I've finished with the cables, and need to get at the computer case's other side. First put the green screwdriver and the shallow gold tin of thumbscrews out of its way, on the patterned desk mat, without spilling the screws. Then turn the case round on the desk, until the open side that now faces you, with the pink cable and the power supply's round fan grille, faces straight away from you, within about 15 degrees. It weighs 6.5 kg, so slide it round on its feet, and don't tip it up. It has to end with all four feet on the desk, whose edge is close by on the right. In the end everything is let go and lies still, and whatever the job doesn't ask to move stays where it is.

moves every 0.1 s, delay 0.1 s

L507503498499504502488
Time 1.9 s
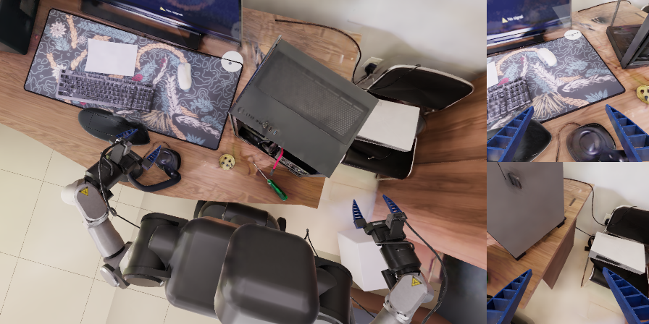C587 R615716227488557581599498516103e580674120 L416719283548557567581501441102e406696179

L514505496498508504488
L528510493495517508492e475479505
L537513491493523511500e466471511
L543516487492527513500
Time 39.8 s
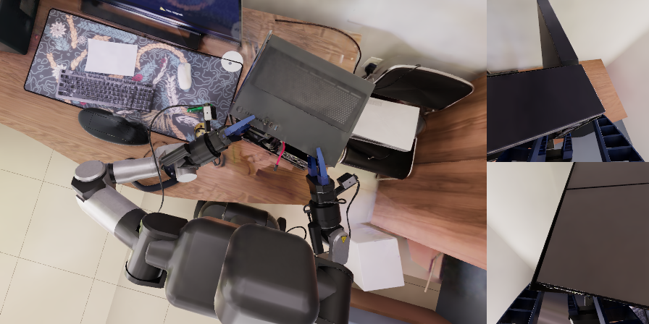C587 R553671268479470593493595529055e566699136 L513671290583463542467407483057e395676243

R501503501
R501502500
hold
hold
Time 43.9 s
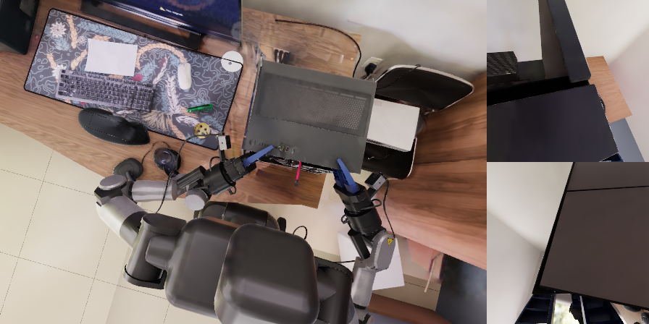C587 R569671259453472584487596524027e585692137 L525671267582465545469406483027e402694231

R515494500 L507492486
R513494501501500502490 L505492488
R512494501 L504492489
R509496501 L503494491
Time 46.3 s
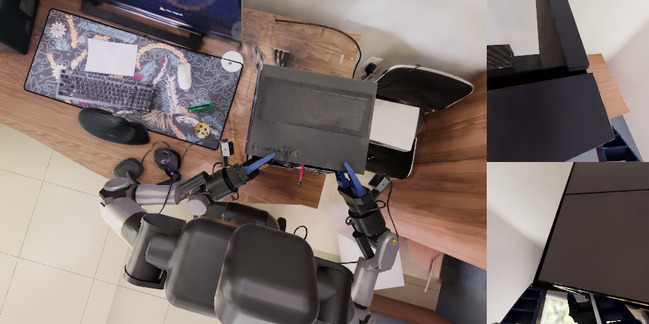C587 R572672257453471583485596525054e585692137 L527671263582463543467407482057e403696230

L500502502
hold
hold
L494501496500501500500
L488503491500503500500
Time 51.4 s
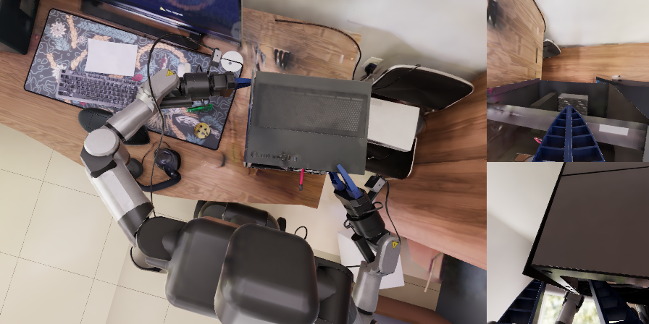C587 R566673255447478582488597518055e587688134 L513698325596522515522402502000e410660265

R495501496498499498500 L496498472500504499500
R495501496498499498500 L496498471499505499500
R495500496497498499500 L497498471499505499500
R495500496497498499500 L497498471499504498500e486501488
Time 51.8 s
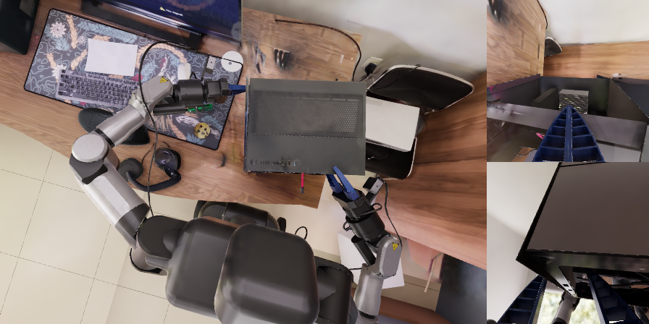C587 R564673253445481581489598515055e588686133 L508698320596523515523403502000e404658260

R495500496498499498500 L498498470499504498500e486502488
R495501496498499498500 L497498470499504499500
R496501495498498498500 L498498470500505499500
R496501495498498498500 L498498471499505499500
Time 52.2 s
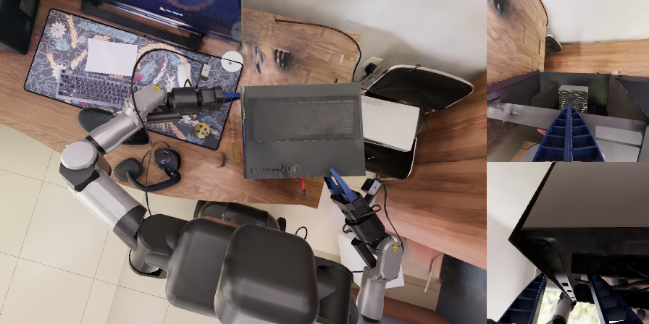C587 R562673251443485581491599512055e589683131 L504698313596522515522403501000e399657256

R495500495498499498500 L499498471499504498500
R495500495498499498500 L499498472499504498500
R496501496498498498500 L499499472499504499500
R496501496498498498500 L499498472499504499500
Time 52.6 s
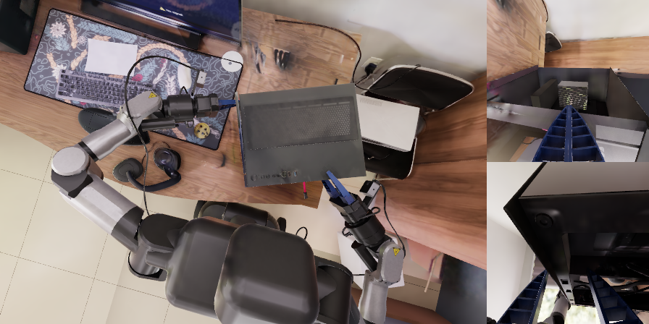C587 R560673250441488580493599509055e589680130 L501698307596522515522403502000e395655252

R496500495 L499498472499504499500
R496500495498499499500 L499498472499504498500
R497501495498498498500 L500498473499503498500
R497501495498498498500 L499498474499503499500
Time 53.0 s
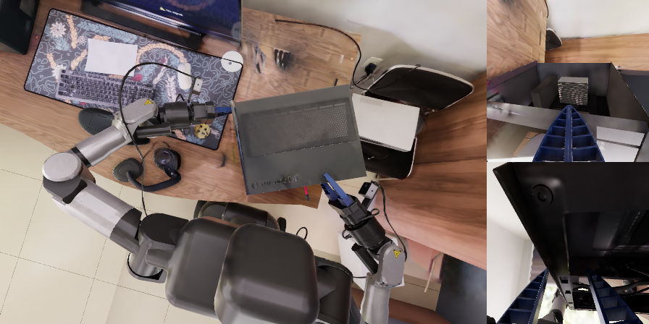C587 R558673248439491579494600507055e590678128 L498698301596522515522402502000e392652248

R497501495 L500498474499504499500
R496500494498499498500 L500497474499504499500
R497500494498499498500 L500497475499503498500
R497501495498499498500 L500497475500503498500e494498490
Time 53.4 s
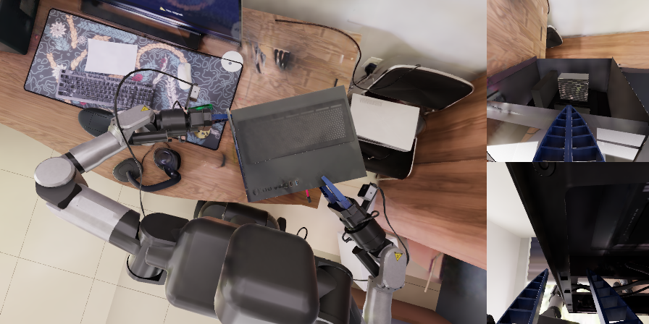C587 R557673245437494578496600504055e590675127 L496698295596522514522403502000e389649244

R497501495498498499500 L500498476499503499500
R497500495 L500498476499503499500
R498500495499499498500 L500498476500503499500
R498500495 L500498477500503499500
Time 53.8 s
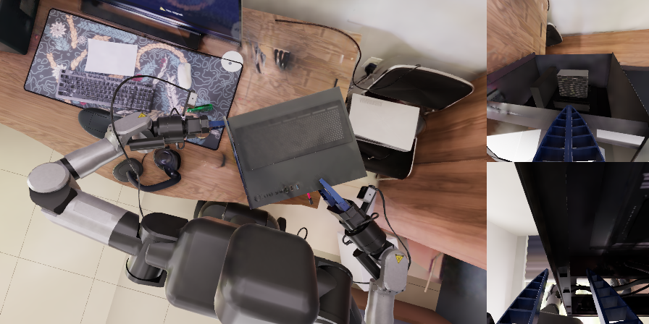C587 R555674243436497577498600502055e590673126 L494697290596522514522403501000e387647241

R498500495498499498500 L500498477499503499500
R498501495 L501497477499503498500
R498501495499498499500 L501497478499503498500
R498500495 L502497479499503498500
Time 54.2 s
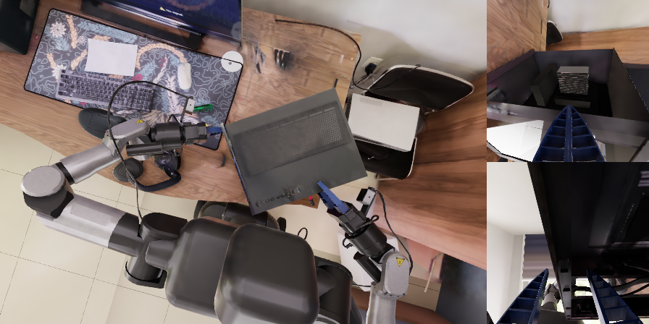C587 R554674241434499575499600500055e590671125 L493698285596522514522403502000e386645239

R500500498 L503500489499503499500
L504504498
L501505505
L496504510
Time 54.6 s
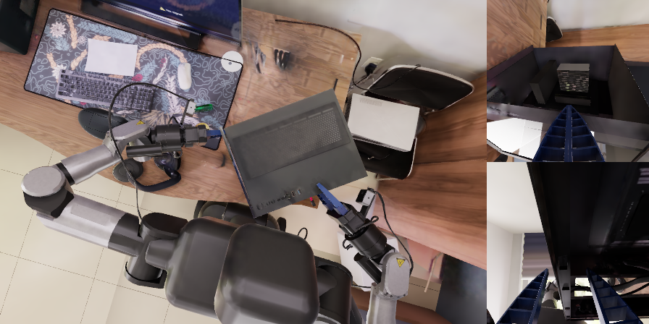C587 R554674241434500575499600500055e590671124 L493699284597522511522402502000e386645239

L496501508
hold
hold
hold
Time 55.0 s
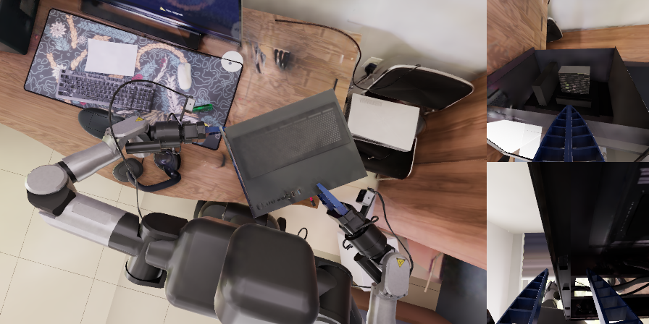C587 R554674241434500575499600500055e590671124 L492699286597522511522402502000e387647240

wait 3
R500500500499500499490 L499497508500500499540
R500500500499500499490 L498494517500500499540
R499500500500500500494 L503489529501501499530
L510484534501503499510
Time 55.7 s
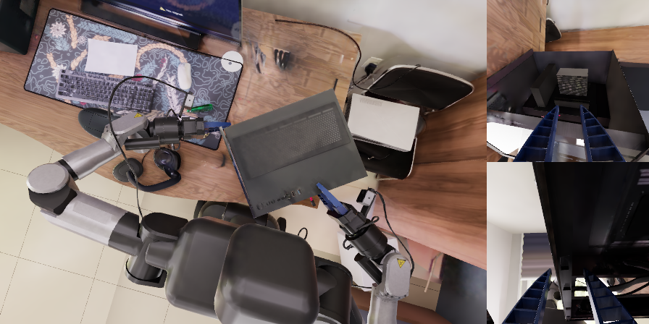C587 R554674241434500575500600500046e590670124 L492697292597521510521402503039e389650244

L531477529501507496500
L548473521501511494500
L558470515501514492500
L559470516501514492500
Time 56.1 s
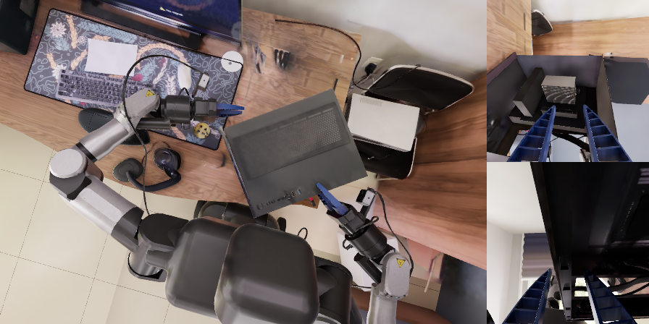C587 R554674241434500575500600500046e590670124 L508687301599514496514401501040e401657256

L560471515501514492500
L560471515500513493500e569518537
L559474513500512494500e575513530
L557474511501512493500
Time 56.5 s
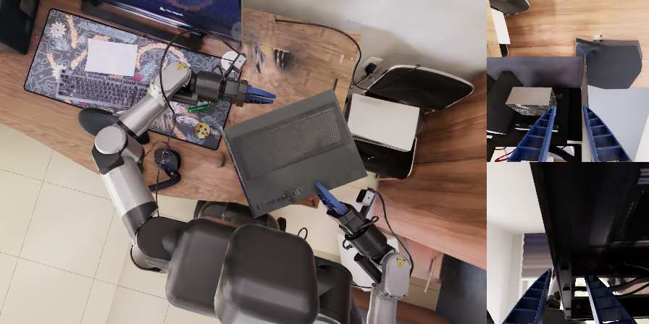C587 R554674241434500575500600500046e590670124 L532677306597504476504400500040e426664270

L552483505500509496500
L547491499500506499500
L538497494
L533498492
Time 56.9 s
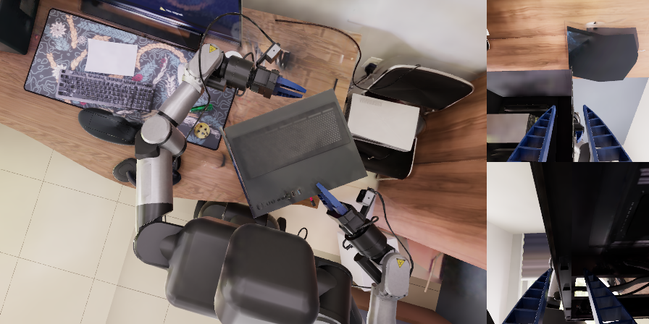C587 R554674241434500575500600500046e590670124 L551672306594500466500400500040e451664275

R502500501 L528501493
R503500503500501500500 L527501492
R505501504500502500500 L521501493
R504501504 L515500495
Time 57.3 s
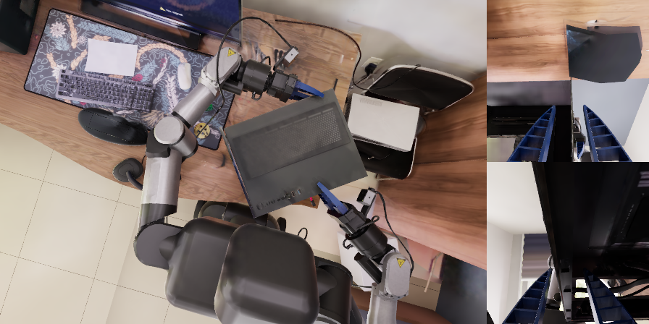C587 R555674242435500576500600500046e590671125 L561672303594500466500400500040e458664274

R503501503 L508500498
R501501501 L503500500
L500501502
hold
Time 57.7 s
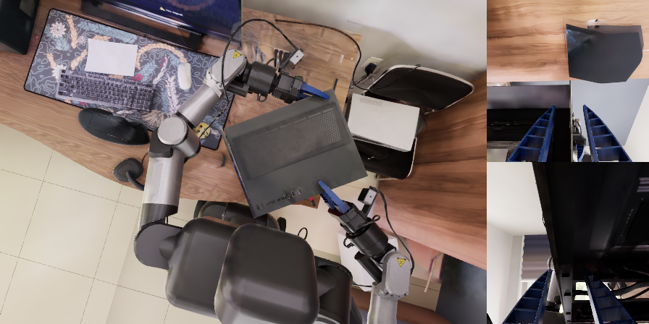C587 R556674242436500577500600500046e590671125 L563672302594500467500400500040e459664274

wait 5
R500500500499501500460 L500501500500500500460
R500500500500501500460 L500501500500500500460
R499499500500500499469 L500500499500500500474
R500500500500500499482 L500500499500500500492
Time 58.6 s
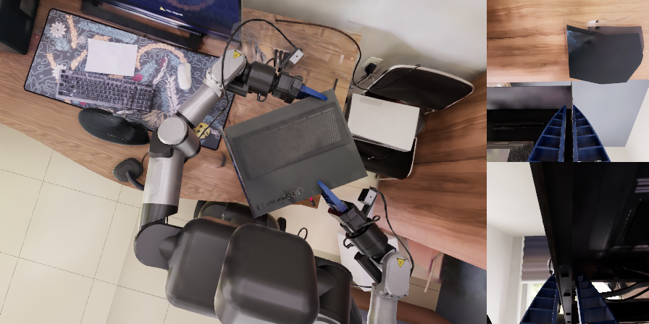C587 R556674242436500577500600500019e590671124 L563672302594501467501400500009e459664274

R500500500500500500482 L500500499500500500492
R500500500500500500482 L500500499500500500492
R499498497 L500494497
R499496495 L500488495
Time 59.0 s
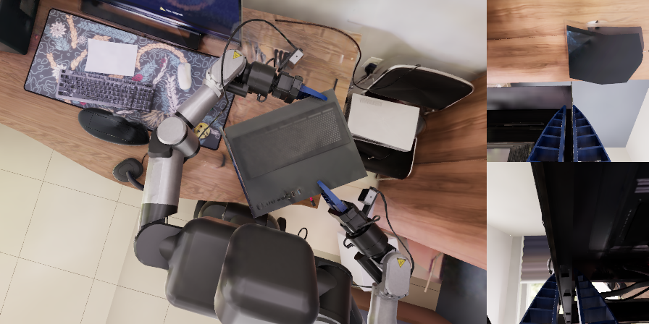C587 R556674242436501577500600499019e590670124 L563672302595501467501400500009e458664274

R498496493 L500486493
R497495492 L500485493
R496495494 L499487495
R496495496 L499488497
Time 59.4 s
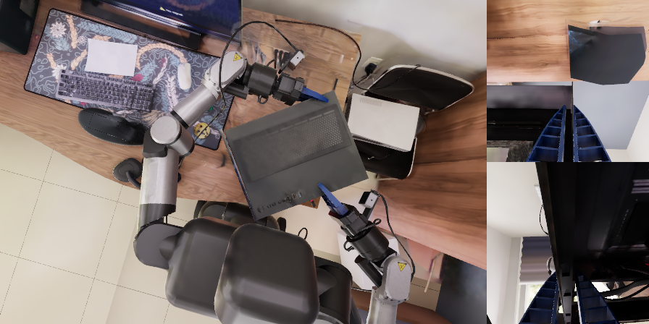C587 R556674240437502578501600499020e588669123 L564671300595503468503400499010e455663275

R496495498 L499489499
R496495498 L499489499
R496495498 L499489499
R496495498 L499489499
R496495498 L499489499
R496495498 L499489499
R496495498 L500489499
R496495498 L500489499
R496495499 L500489500
R496495499 L500489500
R496495498 L500489500
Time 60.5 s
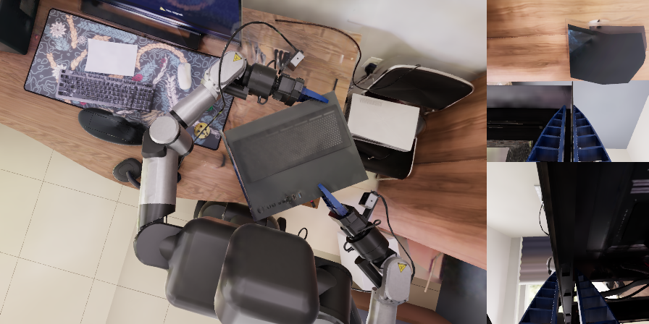C587 R556674240437502578501600499020e588669122 L563671300594503467503400500009e454663275

R496495499 L498490501
R495495500 L496490502
R495495502 L495491504500498498491
R495495503 L494491505500497498491
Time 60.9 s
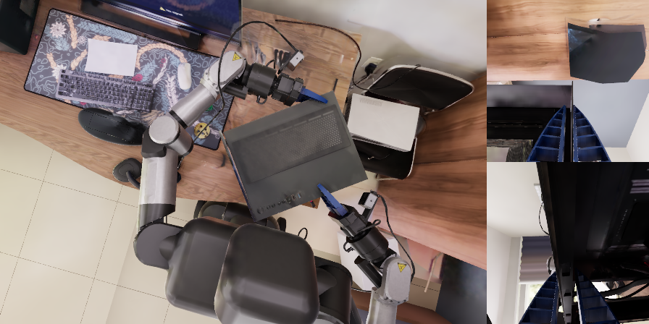C587 R556674240437502577501600498021e588669122 L562671300594503467503400499009e453663275

R495495504 L493491506500497498491
R496495504 L492491507500497498491
R496495505501498501490 L491491507499496498491
R496495505 L491491507499496498491
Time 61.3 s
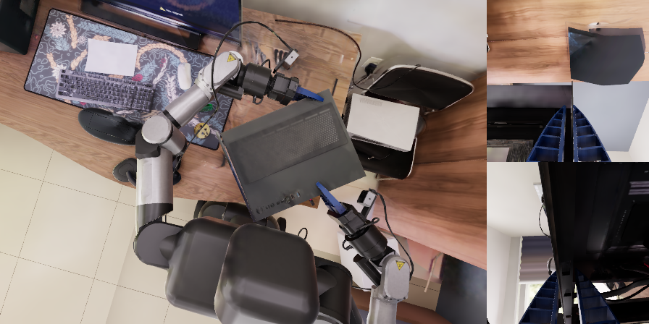C587 R554674242436502577501600498021e590669124 L559670301596503471503400499009e448663275

R496495505 L492492507499496497491
R497495505 L492492507500496497491
R497495505 L491492507500497498491
R496495505 L491492507500497498492
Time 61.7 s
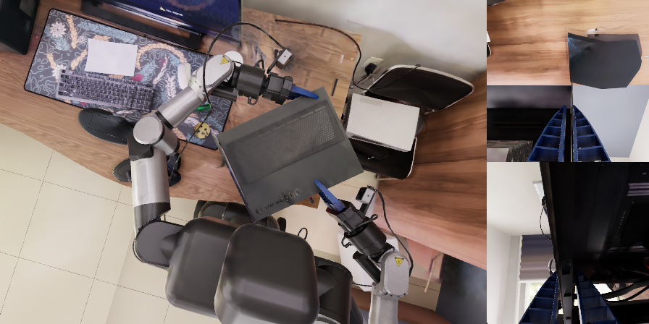C587 R553674243435502576501600499021e592670125 L556670303597502474502400499009e442664275

R497495505 L491492507500496498492
R497495505 L490491507499496498492
R497495505501499501490 L490492507499496498492
R497495505 L490492507500496498492
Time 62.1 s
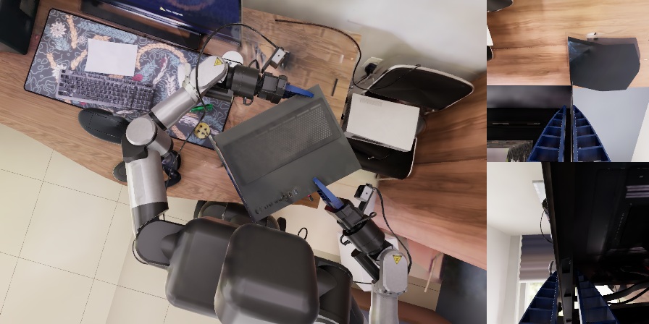C587 R552674245435502576501600499021e593670127 L552670305598502478502400499009e438664274

R497495505 L491492507500496498492
R497495506 L491492507500496498492
R497495506 L490492508500496498492
R497495505501499501490 L490492507500496498492
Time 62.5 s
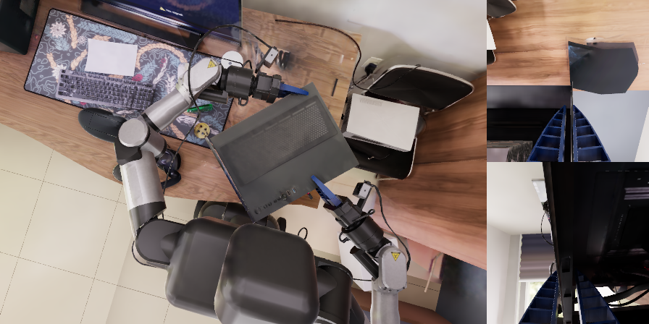C587 R551674246434502576501600499021e595671128 L548670306598502482502400499009e433664273

R497495505 L491492507500496498492
R498495505 L491492507500496498492
R498495505 L490492507500496498492
R498495506 L490492507500496499492
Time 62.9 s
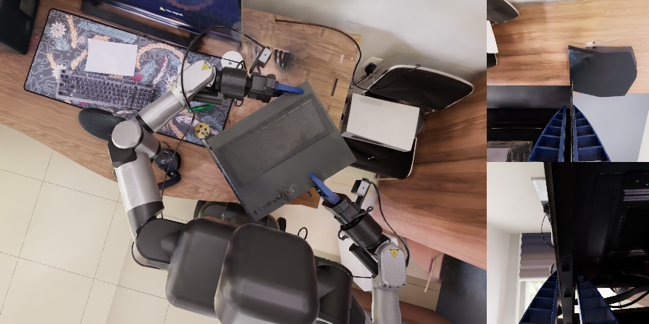C587 R550674248434502575501600499021e597671130 L545670307599502486502400499009e428664272

R498495506 L490492507500496499492
R498495506 L490492507500496498492
R498495505501500501490 L491491506500497498491e491504496
R498495505 L492492506500497498492
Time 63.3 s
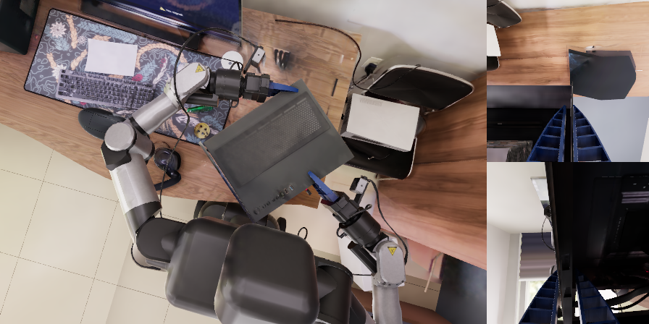C587 R549674249433502575501600499021e598671131 L541670308599502490502400500009e425664271

R499495503 L495491505500498498492
R500496502 L498492505
R501495502 L499492504
R501495502 L499492504
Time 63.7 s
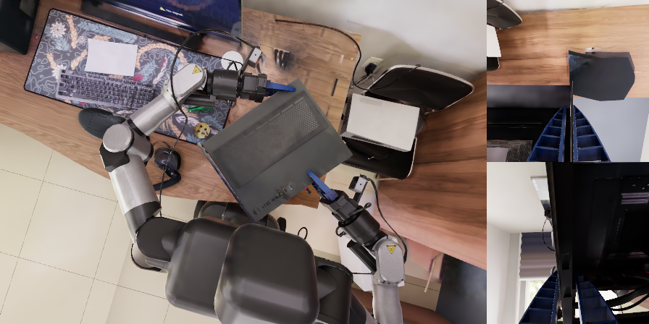C587 R548674250433501574501600499021e599672132 L540670309600502490502400500009e423665270

R501495502 L499492504
R501495502 L499492504
R501496502 L499492504
R501496502 L499492504
R501496502 L500492504
R501496501 L500492504
R501496501 L500492504
R501496501 L500492504
R501496501 L500492504
R500496502 L498492504501498499492
R500496503 L496492505501497499492
R499496504 L494492506501497498492
R498496504500499501490 L493492506500497498492
R497496504 L491492506500496499492
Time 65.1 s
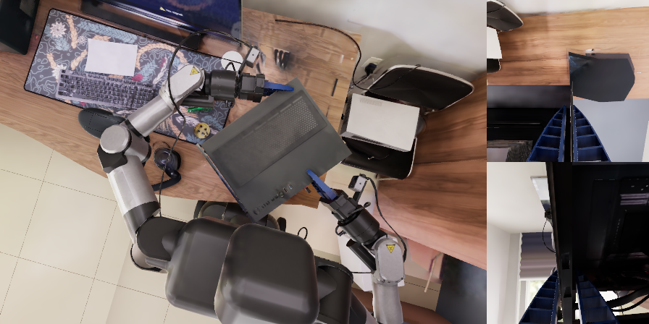C587 R548674251433501574501600499021e600672133 L538670309600502493502400500009e421665269

R497496505 L490492506500496499492
R497496505 L490493506500496498492
R497496504 L490493506500496498492
R497496504 L490493505500496498492
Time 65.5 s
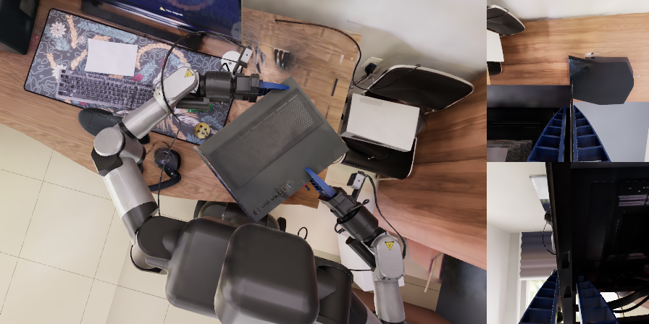C587 R547674252432501574500600498021e602672135 L534670310600502497502400500009e417665267

R496496504 L490493505501496499492
R496496504501499500490 L490494506501496499492
R496496504 L490494505500496499492
R496496504 L490494505500496499492
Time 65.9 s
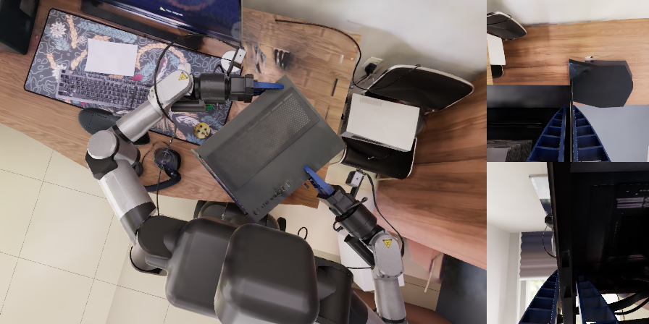C587 R546674254432502573501600498021e603672137 L531670311600502501502400500009e413664265

R496496504 L490494505500496498492
R496496504 L490494505501496498492
R496496504 L490494505501496499492
R496496504 L490494505500496499492
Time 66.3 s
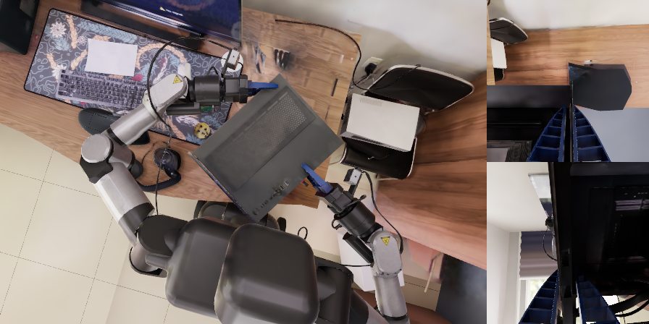C587 R544674255432502573501600498021e604672139 L527670311600502505502400500009e409664263

R495496504501499500490 L490494504500496499492
R495496504 L490494504501496499492
R496496503 L490493504501497499492
R496496503 L490493503501497499492
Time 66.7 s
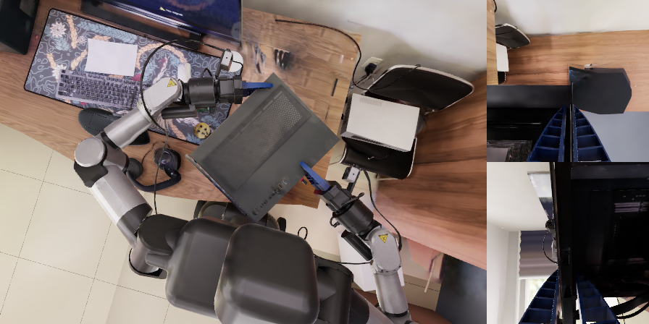C587 R543674256431502573501600499021e606672141 L523670312600502509502400500009e406663260

R495496503 L490494504501496499492
R495496504501499501490 L490494504501496499492
R495496503 L490494504501496499492
R495496503 L490494503500496499492
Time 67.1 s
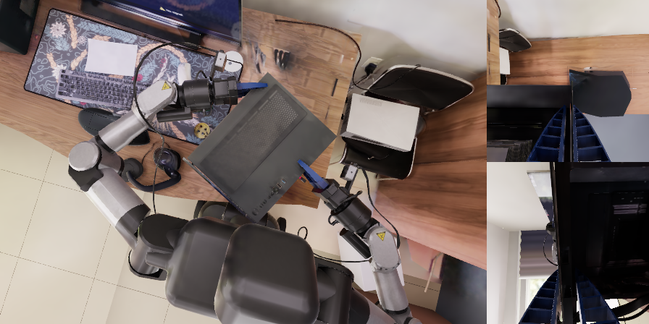C587 R542674257431501572500600499021e607672143 L519670312599502513502400500009e402663258

R496496503 L490495503500497499492
R495496503 L490495503501497499492e493503492
R495496503 L490495503501496499492
R495496503501499500490 L490495503501496499492
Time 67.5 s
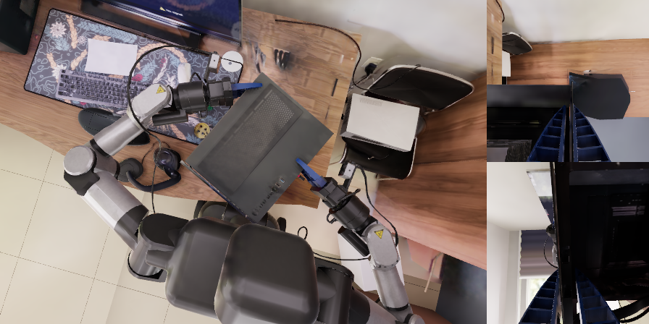C587 R540674259431501572500600498021e608673145 L515670312599502517502400501009e399663255

R495496503 L490495503501496499492
R495496503 L490495503501496499492
R495496503 L490495502501496499492
R495496503 L490495502501497499492
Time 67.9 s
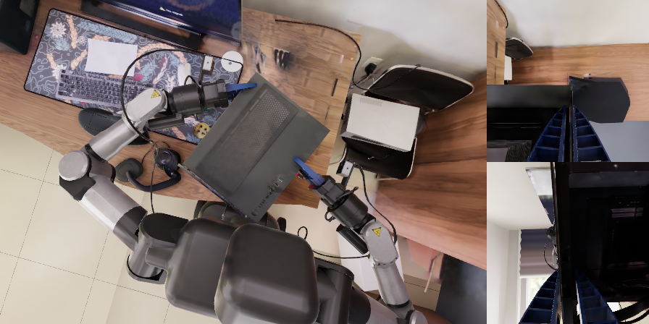C587 R539674260430501571500600498021e609673147 L511670312598502521501400500009e396663252

R495496503501499500490 L490496502501497499492
R495496503 L490496502501497499492
R496497503 L490496502501496499492
R496497503 L490496501501496500492
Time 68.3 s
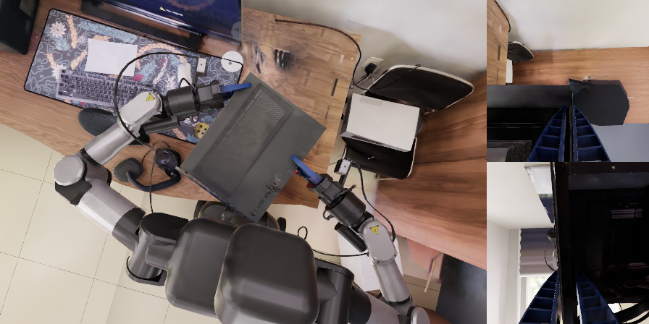C587 R537673261429501571500600499021e610672149 L508670312597501524501400500009e394662249

R496497503 L490496501500496500492
R495497503 L490497502501497499492
R495497504501499500490 L489498502501497499492
R495497504 L490499503501497499492
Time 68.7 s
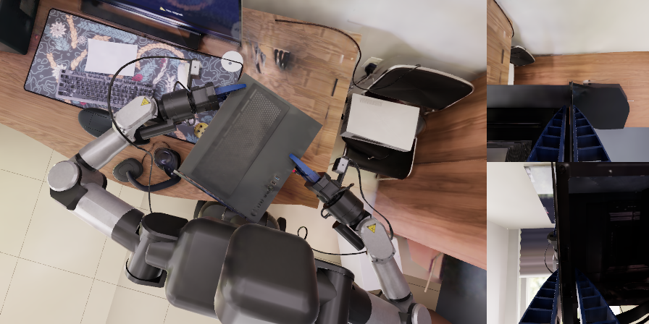C587 R535673262429501570500600499021e611673151 L504670312596501528501400500009e391662245

R496498504 L491500503
R497499504 L494502504
R498500504 L495504505
R499501504 L497505506
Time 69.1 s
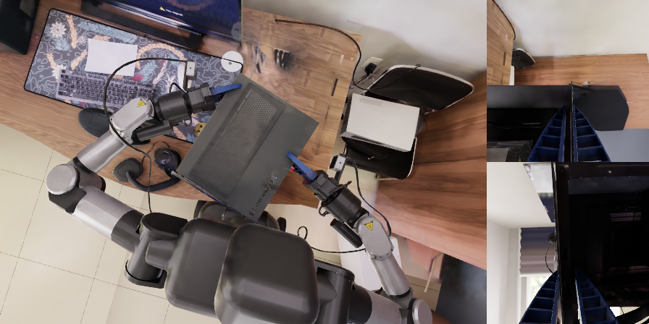C587 R534674263429501570500600499020e612673153 L501671313596500530500400500009e390662244

R499502504 L497507507
R500501503 L498505505
R501501502 L499504504
R502501502 L499503503
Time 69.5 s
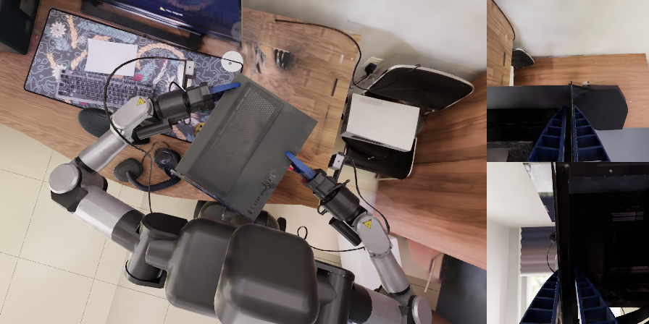C587 R533674264428500570499600499020e612674154 L501672313596500529500400500009e391664244

R502501502 L499503503
R502501502 L499503503
R502501502 L499503503
R502501502 L499503503
R502501502 L500503503
R502501501 L500503503
R502501501 L500503503
R502501501 L499503503
R502501501 L499503503
R502501501 L499503503
R500498503 L497502504
R499495504 L496501506
